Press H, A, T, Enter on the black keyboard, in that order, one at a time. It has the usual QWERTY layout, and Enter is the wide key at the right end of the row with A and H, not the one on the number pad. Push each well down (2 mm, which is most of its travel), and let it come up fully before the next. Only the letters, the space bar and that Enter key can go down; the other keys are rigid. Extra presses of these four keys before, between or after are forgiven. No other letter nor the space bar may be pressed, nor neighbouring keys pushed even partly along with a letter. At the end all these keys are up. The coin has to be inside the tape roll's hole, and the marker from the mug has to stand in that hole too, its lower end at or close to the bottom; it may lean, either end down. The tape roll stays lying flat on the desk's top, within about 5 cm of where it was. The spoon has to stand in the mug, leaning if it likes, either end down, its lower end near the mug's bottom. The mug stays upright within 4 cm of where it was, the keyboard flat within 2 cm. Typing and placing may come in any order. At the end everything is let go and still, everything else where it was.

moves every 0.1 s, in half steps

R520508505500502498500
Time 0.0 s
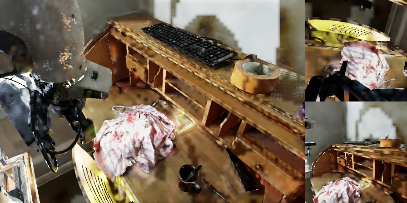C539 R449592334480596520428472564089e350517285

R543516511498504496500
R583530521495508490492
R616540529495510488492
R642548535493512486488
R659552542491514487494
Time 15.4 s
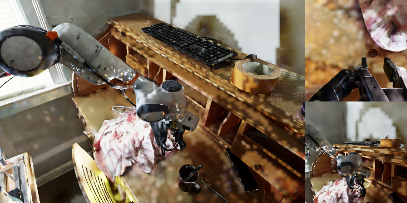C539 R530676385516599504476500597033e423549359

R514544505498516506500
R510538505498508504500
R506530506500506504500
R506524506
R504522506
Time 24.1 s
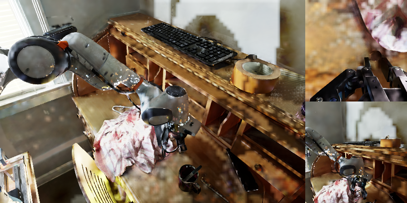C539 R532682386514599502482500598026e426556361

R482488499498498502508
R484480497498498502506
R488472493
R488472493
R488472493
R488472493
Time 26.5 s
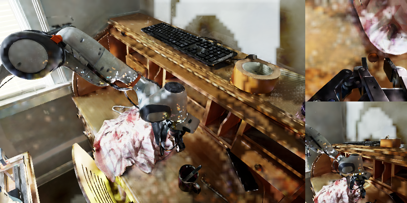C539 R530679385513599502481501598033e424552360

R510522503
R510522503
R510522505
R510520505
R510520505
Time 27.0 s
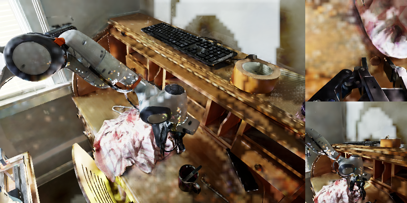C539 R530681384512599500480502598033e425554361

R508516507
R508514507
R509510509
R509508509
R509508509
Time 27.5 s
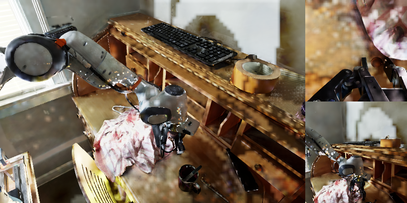C539 R530682384512599500480502598033e425555361

R509508509
R508508507
R506508506
R504508506
R502508504
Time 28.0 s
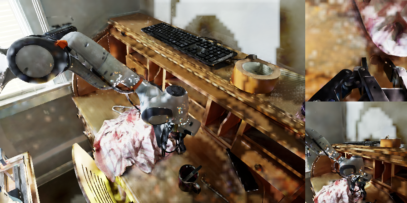C539 R531682385512599501481501598033e426555360

R500508504
R498506502
R498506500
R496506500
R496506500
R496506500
R496506500
R496506500
R496506500
R498506500500498502494
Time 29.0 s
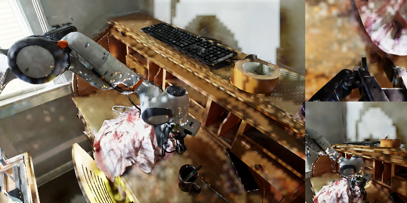C539 R531682385512599502481500598032e426555360

R498504500500498502494
R498504500500498502489
R496500498500498502493
R496500498498498502475
R494494498498498502480
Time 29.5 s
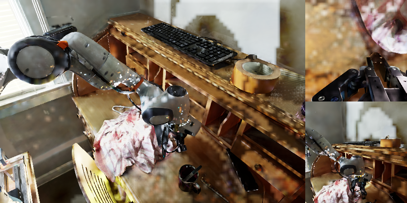C539 R532682385513599502482500598017e426555360

R494482496498498502483
R494468494498498502483
R491450487500496498483
R491432477502494494490
R488418469501492490490
R484412463501490488490
R476426467502492492490
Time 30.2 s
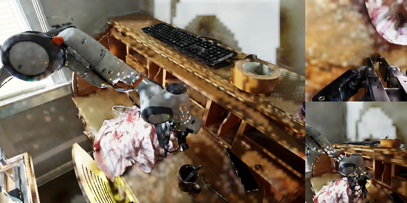C539 R534676383516599504479500598017e425552359

R472442476500494496490
R473456482
R477466485
R479468485
R483468485
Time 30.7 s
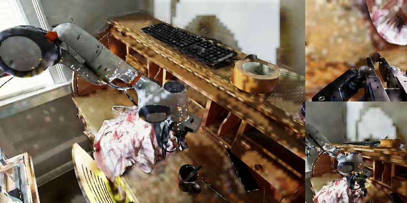C539 R532673382517598504478499598017e423548357

R483470485
R485478487
R487488489
R494498492
R500504496
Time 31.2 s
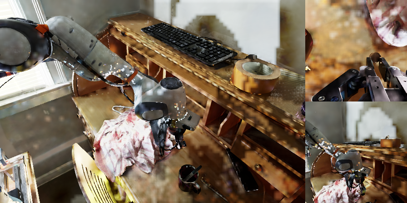C539 R530669381517598504477500597017e421544356

R504506500
R506506502
R506504504
R506504504
R506504504
R506504504
R506504504
R506504504
R506504504
R506504504
R506502504
R504502502
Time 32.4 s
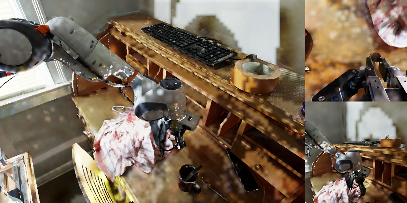C539 R530670381518598504477501597017e421545357

hold
hold
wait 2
R499476490502500496490
R499452482503498492490
R496406466505494488490
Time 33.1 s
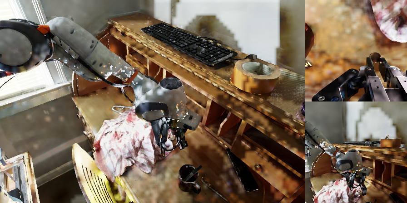C539 R533668380521598504477501597017e420543356

R485368455509492485490
R477334445509488485490
R466316444511486485490
R463312448511486485490
R461314454511486487490
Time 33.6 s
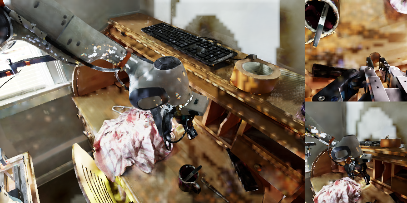C539 R538638371533594508473501596017e412529345

R465322460509486489490
R470326464509488491490
R474332470508490496490
R478332473508492498490
R489332479508492498490
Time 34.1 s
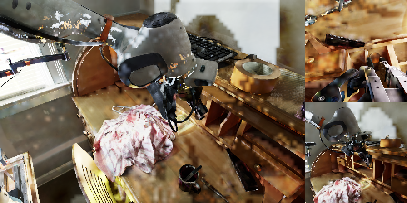C539 R540604365542590514467501594017e402518330

R499328482508494498490
R513330487506494498490
R525332488504496498490
R548340497504494496490
R568348502502494494490
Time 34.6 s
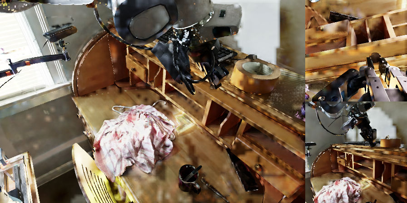C539 R545571362546586519465498594017e400516323

R599374520502492492490
R628398536499490490490
R648444553497490488490
R658480564495490490490
R638510560494492492490
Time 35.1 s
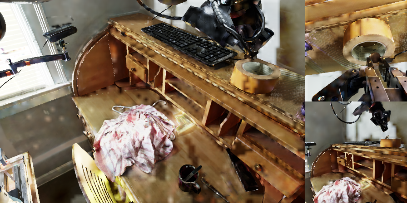C539 R566552367552582524462497593017e415525332

R613520553494492494490
R572516538496492496490
R538504526498492498490
R515492515500494500490
R501486510502494502490
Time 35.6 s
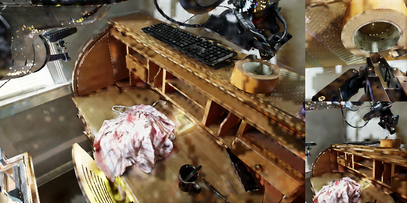C539 R578556371555581521461502592017e429538336

R497488508504494504490
R494492506504496504490
R498498504
R500502504
R500504504
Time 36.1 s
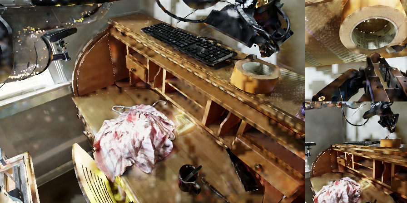C539 R577554372553581524460500592017e430539336

R500504502
hold
hold
hold
hold
R494510498498484502490
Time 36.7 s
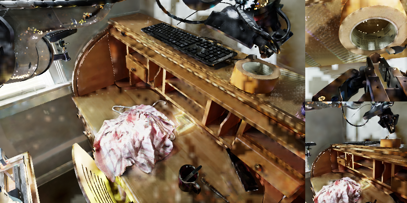C539 R577555372553581524459500591017e431539335

R490522497498470502490
R490538495498458504490
R488548493498454506490
R492554497498464504490
R496556502498476502490
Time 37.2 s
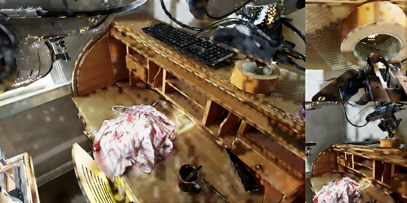C539 R576562371544583534439500579017e433540332

R501556510500488502490
R501556514500494502490
R501540510
R502524504
R500512502500502498514
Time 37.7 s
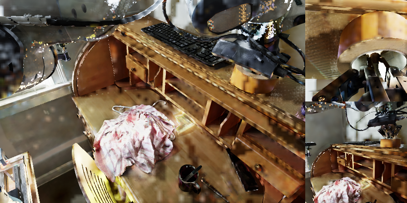C539 R577569372541584536435499576017e434542332

R500506502502502498510
R500504502502502498510
R500504502
R490482495
R479458489
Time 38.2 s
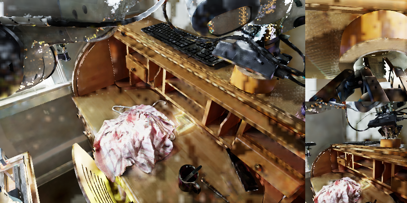C539 R577569372542583536436500576027e433541332

R460428474498504502500
R443408459496506506500
R405432430490522525500
R376462403483540541500
R365520396481546545500
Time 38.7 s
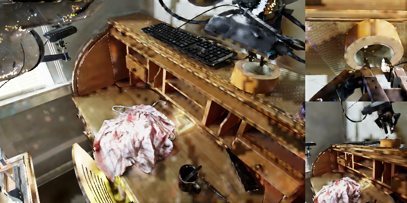C539 R567557363538588529442498582027e427534330

R367566398483544541500
R385618415488532531505
R399652428493522522505
R418670443499512512508
R427678452500506506500
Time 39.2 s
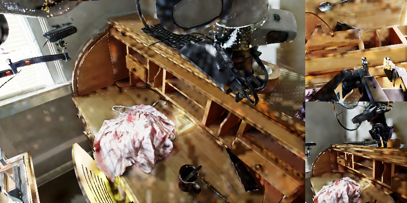C539 R553579350528594518456496590035e415524329

R434676462498506504506
R438672468496506504500
R444666477493514510500
R451662487489522515500
R464660496483534521500
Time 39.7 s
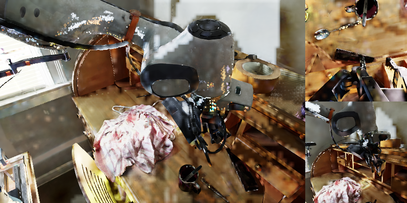C539 R543613346522596514462495592038e412523330

R478662501478544525500
R496652500475540522500
R510642495477534515500
R523610491482524507500
R531580490488516503500
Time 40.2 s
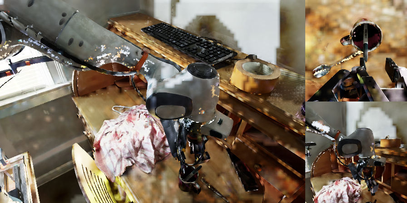C539 R537642347511599501479501598038e420531339

R534540492492512498500
R532510494496510498500
R530494496500508498500
R526488496500508498500
R524488497500508498500
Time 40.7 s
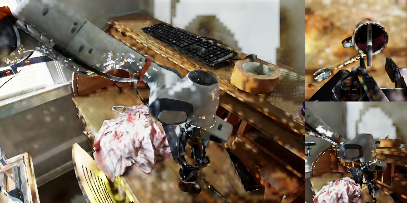C539 R539646346511599499480503598038e422534342

R522490499500508498500
R518494499500506500500
R510498499
R504502498
hold
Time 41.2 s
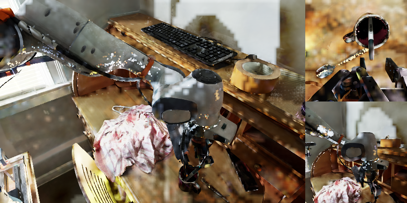C539 R542645346512599499483503599038e423535341

hold
hold
hold
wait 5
R498518498
R500538498
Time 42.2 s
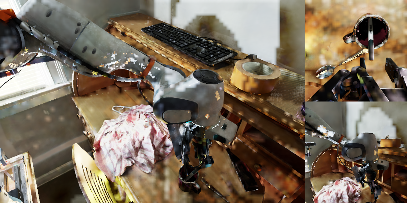C539 R541646346511599499483503599038e424536342

R500554496
R504566496
R510566497
R514560499
R514542501502498494500
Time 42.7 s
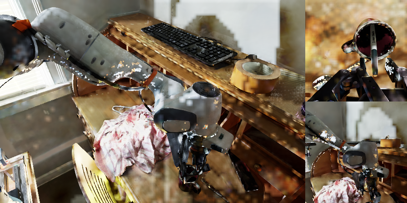C539 R540655345508600498485504599038e427540343

R514524501502496494500
R514510503502496494462
R512502503502496494462
R512502503502496494465
R512502501502496494475
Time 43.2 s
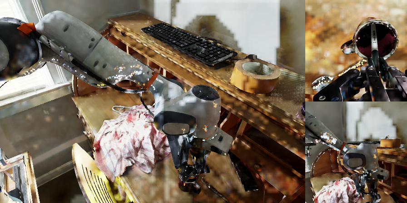C539 R541657345510600498484504599013e428541343

R508504502502496496485
R504504500502498498489
R502506498500498498489
R500506498500500500489
R500506498
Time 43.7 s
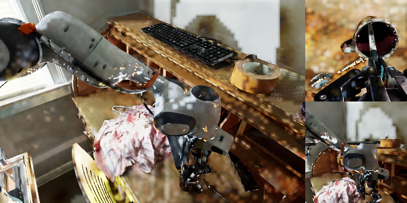C539 R542657346511599499483503599012e428541343

R498506498
R498506498
R498504498
R502482500
R506458500
R512420501
R516384501
R514356501
R508342500498500502490
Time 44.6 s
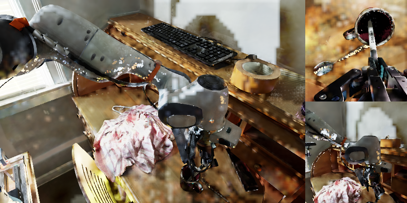C539 R547646346513599500482502598012e426538342

R498334496505496486490
R488334495512494471490
R478324495516490461490
R462318498519486459490
R454314505518486465490
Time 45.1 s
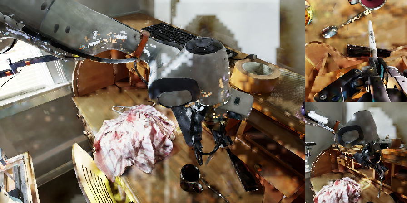C539 R553616346535593508478500598012e416526334

R453314511516488473490
R457316515513490481490
R465318518509490485490
R471322518507494488490
R477324517505496492490
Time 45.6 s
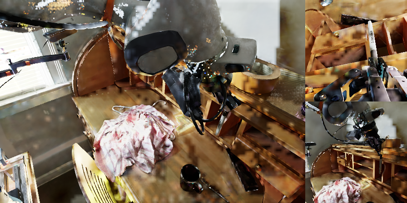C539 R551582350549585518470497595012e403516323

R483322517506500496490
R487320517504500496490
R493320516504502494490
R495320518503502492490
R501324524505500484490
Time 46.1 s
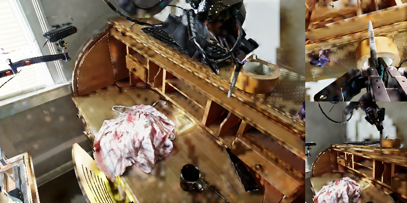C539 R553549355556580523467496594012e399515319

R506324528507498476490
R512374533513494457490
R518420539518490439490
R514484531518488443490
R497536522515488455490
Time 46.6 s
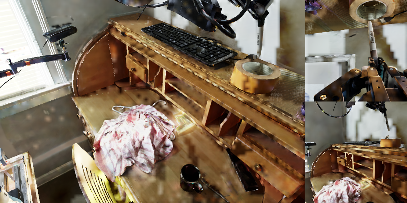C539 R560529362577555532462499593012e397514318

R483542509508492475490
R474526502503494488490
R470502502504494496490
R468488502504492500490
R470486502504492502490
